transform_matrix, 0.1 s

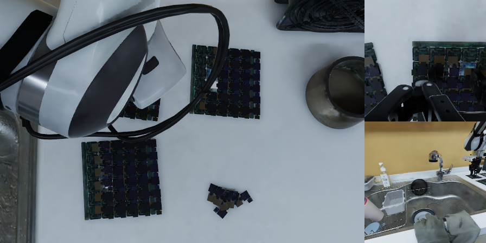R 670 -201 19, 0 0 -100, 99 -12 0, 42. Camera 453 -208 699, 23 -13 -97, -3 -99 12
matrix: 0.120 0.993 0.001 0.670 0.993 -0.120 -0.001 -0.201 -0.001 0.001 -1.000 0.019; gripper: 0.042

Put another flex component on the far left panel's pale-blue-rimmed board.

matrix: 0.118 0.993 0.000 0.669 0.993 -0.118 0.000 -0.200 0.000 0.000 -1.000 0.025; gripper: 0.041
